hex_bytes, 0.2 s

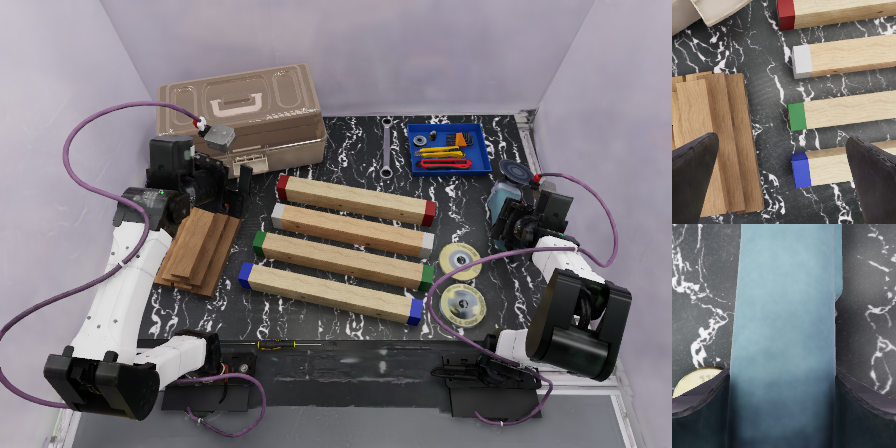R 395 879 488, 5 72 69, 95 19 -26, 54. L -230 685 477, 27 65 71, 94 0 -35, 91. Camera 947, -1 86 51, 100 2 0

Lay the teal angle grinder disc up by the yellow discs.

77483581281C8E56F6D6F800800800800800800011
